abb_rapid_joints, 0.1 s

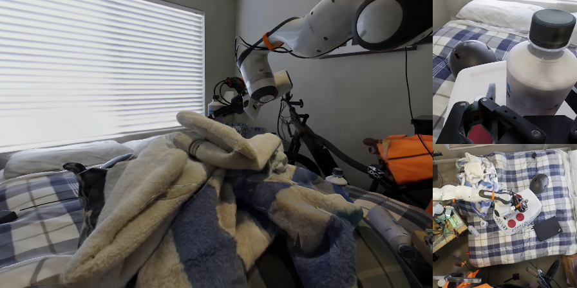R joints -25 49 -15 -72 99 153 81, 757 -507 346, 86 -18 -47, -21 -98 -1, 89. Camera 439 432 479, 30 -92 -24, -95 -31 1
MoveAbsJ [-24.8,49.0,-15.5,-71.7,99.4,153.4,80.5], vmax, fine, tool0;
g_MoveTo 88.6;

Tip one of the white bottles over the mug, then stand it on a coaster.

MoveAbsJ [-24.9,50.4,-15.7,-69.3,99.3,153.8,81.2], vmax, fine, tool0;
